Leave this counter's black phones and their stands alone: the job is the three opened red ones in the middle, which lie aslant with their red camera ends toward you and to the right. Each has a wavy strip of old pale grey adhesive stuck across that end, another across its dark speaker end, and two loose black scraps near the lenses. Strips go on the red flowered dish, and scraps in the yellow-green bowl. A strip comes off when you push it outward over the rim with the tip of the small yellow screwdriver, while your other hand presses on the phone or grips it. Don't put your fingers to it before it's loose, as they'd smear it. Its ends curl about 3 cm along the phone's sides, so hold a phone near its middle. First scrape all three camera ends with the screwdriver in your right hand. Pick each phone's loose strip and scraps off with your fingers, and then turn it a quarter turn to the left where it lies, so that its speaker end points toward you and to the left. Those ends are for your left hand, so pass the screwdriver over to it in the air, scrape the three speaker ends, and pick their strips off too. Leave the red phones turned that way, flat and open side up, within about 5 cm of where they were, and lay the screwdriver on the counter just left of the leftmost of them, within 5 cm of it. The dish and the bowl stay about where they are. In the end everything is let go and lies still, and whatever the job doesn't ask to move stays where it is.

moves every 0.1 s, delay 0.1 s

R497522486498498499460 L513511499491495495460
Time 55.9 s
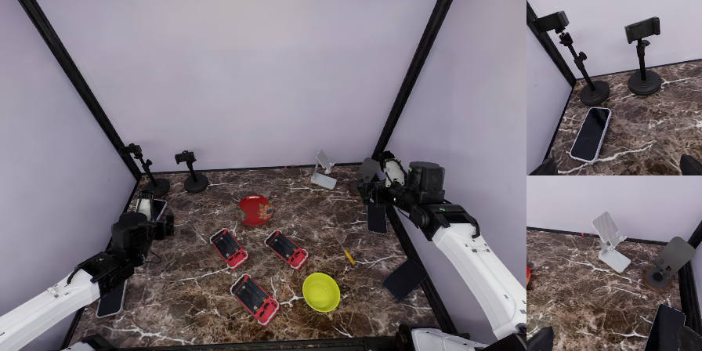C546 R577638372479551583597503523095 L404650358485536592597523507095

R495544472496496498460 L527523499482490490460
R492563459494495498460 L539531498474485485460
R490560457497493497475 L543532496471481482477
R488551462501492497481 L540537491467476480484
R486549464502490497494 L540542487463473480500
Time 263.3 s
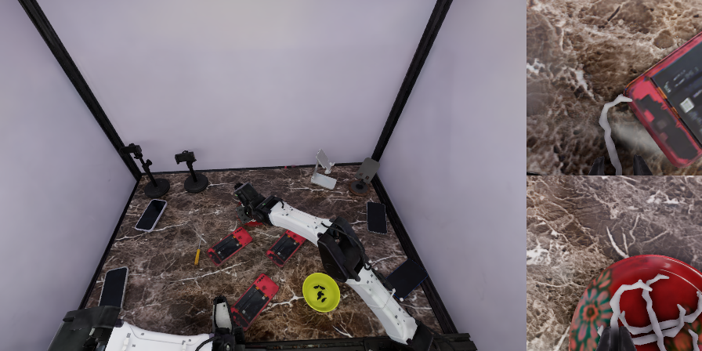C546 R472694390465574557585501552005 L464702285492589544598498521024

R495503501 L494507506
R494502501 L495506505
R495502501 L498504504
R497500501 L500502503
R498498502 L500500502
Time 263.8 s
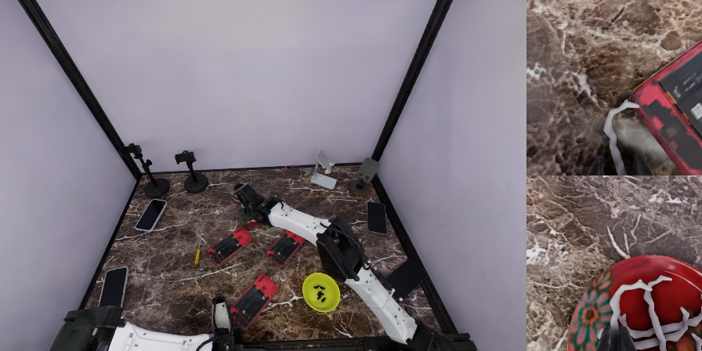C546 R472696390465574557585500553005 L462704286492589545598499520024

R499496501
R499496501
R499497500
R500497500
R500497500
R500497500
R500497500
R500497500
R500498500
R500498500
R500498500
R500498500
R500498500
R500498500
R500498500
hold
R500498500500500500521 L499500500499500501475
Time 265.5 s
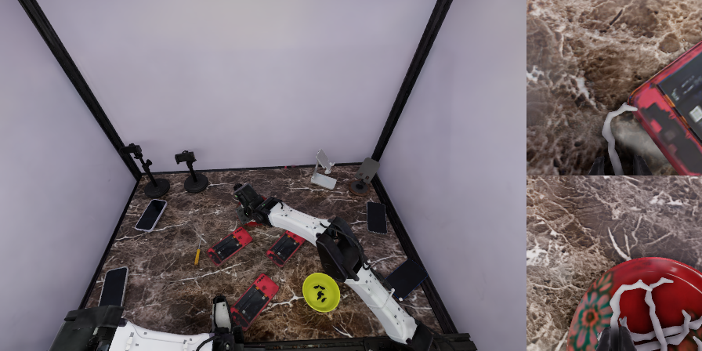C546 R471696391464574557585500553005 L462704286492588546598499520024

R500498500500500500521 L499500500499500501475
R500498500500500500518 L499500500499500501489
L502501499499500499495
R505477496 L502501498499500499495
R511455493498501499500 L502501498499500499495
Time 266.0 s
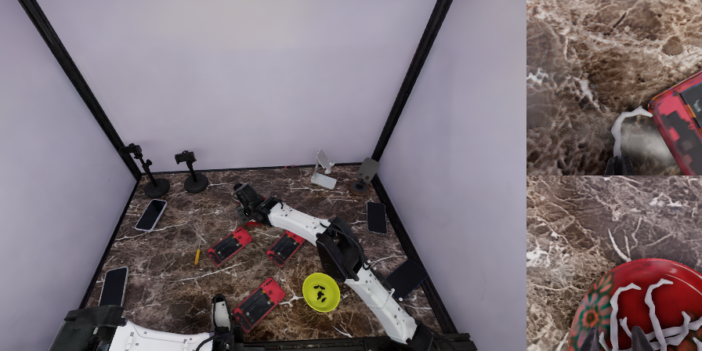C546 R471695391464574557585500553025 L462704287491588546598500520005

R530454479495503498500 L502477500
R547454467494505499500 L502454501
R565466454491506498500 L505437517500502499495
R574480451489508497500 L511426533502504497495
R576492453489509497500 L511443556503507499495
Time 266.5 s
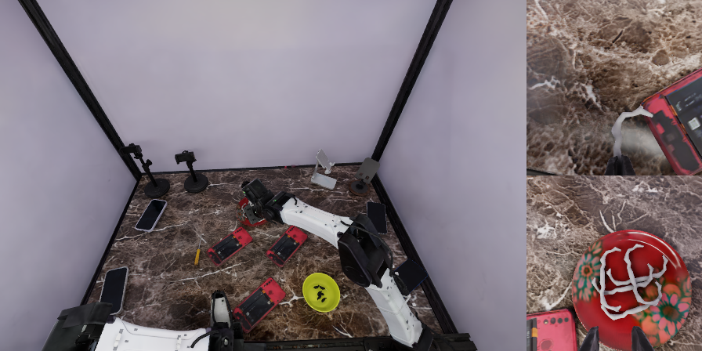C546 R484682380468578553586500552025 L463695289491589545598499520005

R577501451487509496500 L509465571505510502495
R577504448486509496500 L510482580507512503495
R576501447486509496500 L517488583508514501495
R576500445486509496500 L527489584509516498495
R577502443485509495500 L532491586509517497495
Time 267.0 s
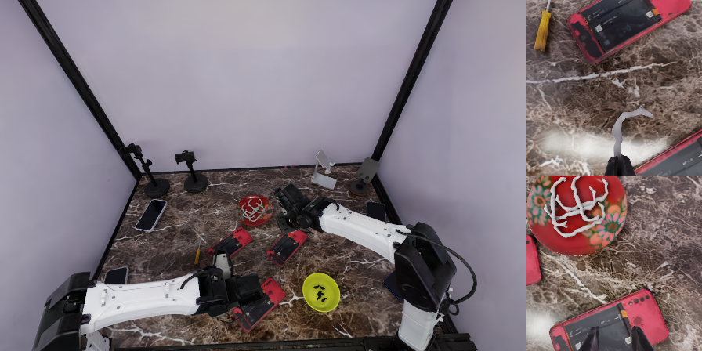C546 R513678364476586546591502542025 L462685315492588547599501515005

R578505441484508494500 L533491587510517497495
R579508439483508493500 L534490588510517497495
R580509438482508493500 L535489588510516496495
R579510436481507492500 L536489587509516495495
R579511434481506492500 L535489587509516495495
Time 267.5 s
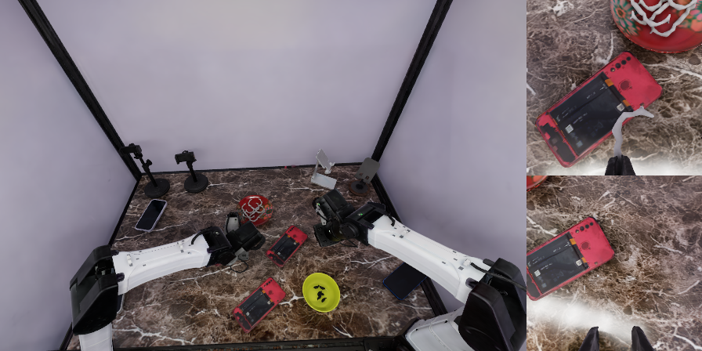C546 R546673345485592537596504529025 L467686351497585553600503501005

R578512432480504492500 L534489587508516495495
R571513434480503492500 L533488586509516495495
R563513438480501493500 L532488585509516495495
R545514448481499494500 L530497577508515496495
R532516456483497496500 L528504569507514496495
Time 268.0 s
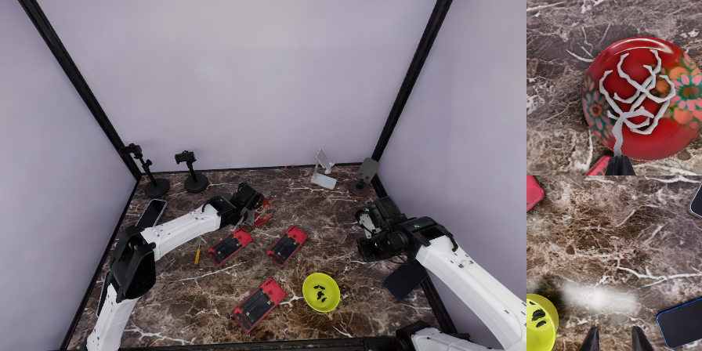C546 R571671330493595529598502518025 L472686381505581558599502489005

R516516466485496497500 L521519544505511497495
R508515474488496498500 L515530523503508498495
R503514480490497499500 L513523509503506497495
R502513483491498499500 L517511507504504495495
R502513484491498499500 L517502507505503494495
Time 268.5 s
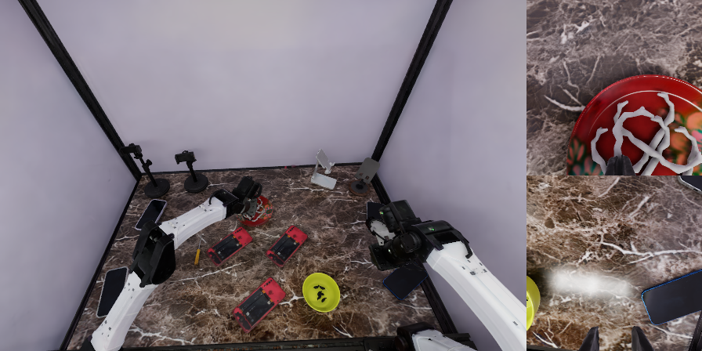C546 R577672325495597523598500520025 L473696394509581558598503481005

R502513484492499499500 L516498507505502494495
R502511486493499500500 L515497506505502495495
R501507491495500500500 L514497505504502495495
R500502497 L513497505504502495495
L513498504503502496495
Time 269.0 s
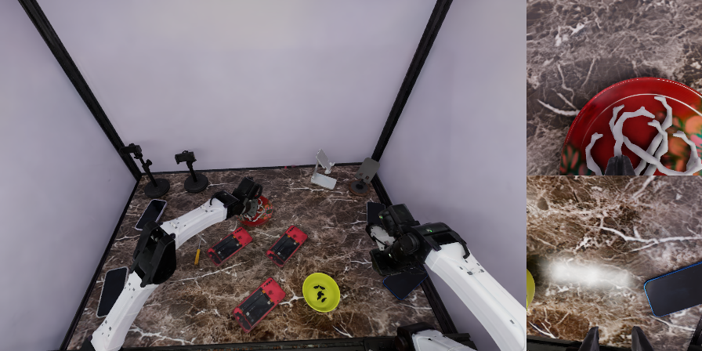C546 R577675321496599516598501521025 L474697395511580559598502480005

L511498504503502496495
L509498502502501497495
L508497501502501498495
L505498500
L503499500
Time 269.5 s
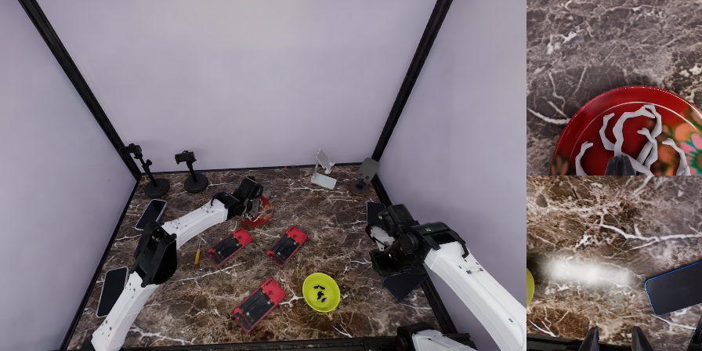C546 R577675321496599515598501521025 L477696396514578561598500478005

hold
hold
L498498501
L499497501
L499496501
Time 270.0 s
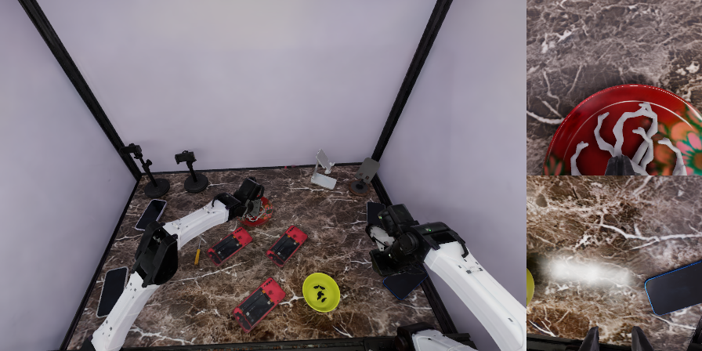C546 R577675321496599515598501521025 L478697396514578561598500478005

L499496501
L499497501
L499497501
L499497501
L499497501
L499497501
L499497501
L499498501
L499498500
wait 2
L499500500500500500520
L499499500500500500520
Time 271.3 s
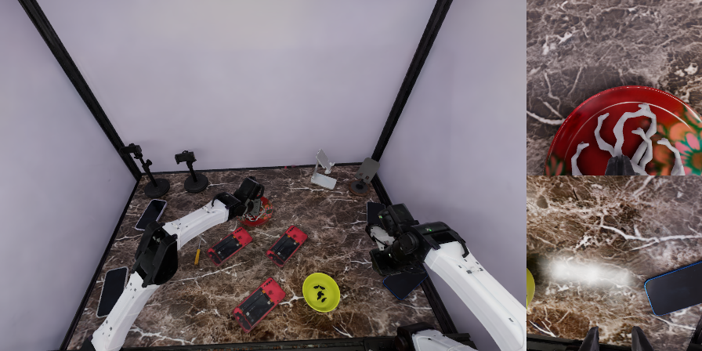C546 R577675321496599515598501521025 L478697396514578561598500478006

L499500500500500500517
hold
hold
hold
hold
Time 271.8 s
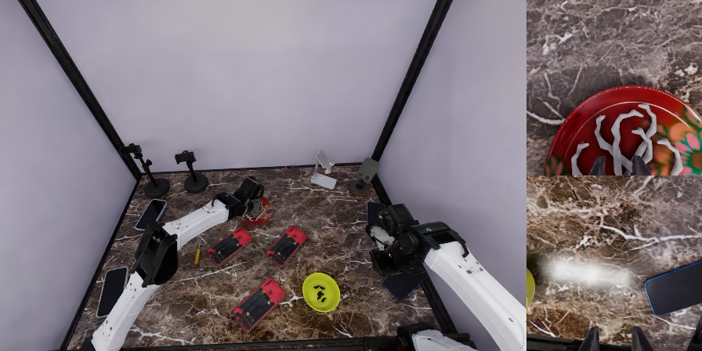C546 R577675321496599515598501520025 L478697396514578561598500478023

hold
L496477496
L492455492498500500500
L477454476496501501500
L466451465495503500500
L454458449493504500500
L448468445492505500500
L447481443491505501500
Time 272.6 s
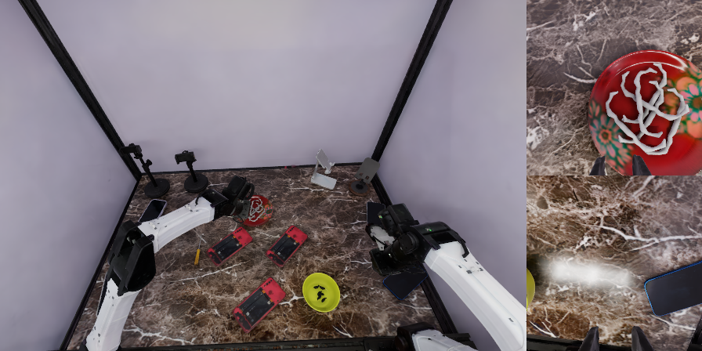C546 R577675321496599516598501520025 L466686383512583554597502476023

L447490441490506501500
L448492439489506501500
L447491438489507501500
L446490437488507502500
L444493434487507503500
